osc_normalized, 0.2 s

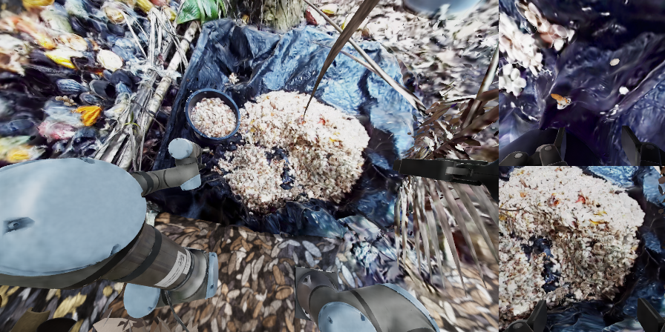R 372 -345 522, 47 -1 -88, -2 -100 0, 88. L 554 345 111, 39 24 -89, -35 93 10, 59. Camera 226 -38 807, 37 11 -92, 13 -99 -7

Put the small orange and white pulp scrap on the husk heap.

[0.000, 0.000, 0.000, 0.000, 0.000, 0.000, -1.00, 0.000, -0.050, -0.054, 0.001, 0.003, -0.038, -0.32]
